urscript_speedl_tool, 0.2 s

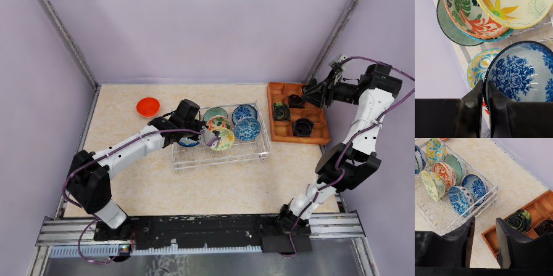R 357 587 530, -76 32 57, 61 2 79, 30. L -36 742 500, 44 73 53, -29 67 -68, 4. Camera 924, 2 86 51, 100 -2 0

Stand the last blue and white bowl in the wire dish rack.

speedl(in_tool([0.000, 0.000, 0.000, 0.00, 0.00, 0.00]), a=5) # right
rq_move(171) # right
speedl(in_tool([-0.002, -0.001, -0.002, -0.01, 0.00, -0.01]), a=5) # left
rq_move(255) # left
